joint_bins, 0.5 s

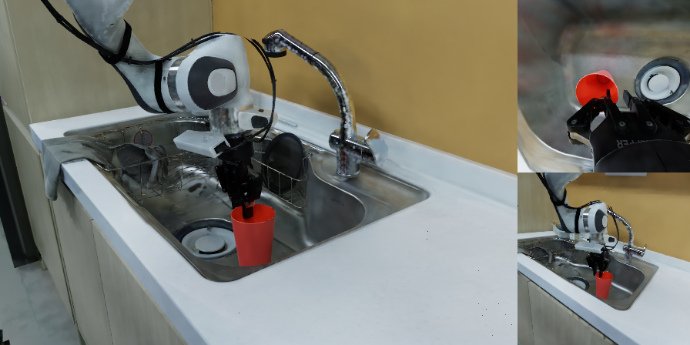R joints 23 40 -10 -99 -4 137 17, 651 129 227, 1 -15 -99, 0 99 -15, 35. Camera 183 -538 663, 56 73 -40, 79 -61 0

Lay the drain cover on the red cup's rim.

133 129 137 150 141 110 130 180
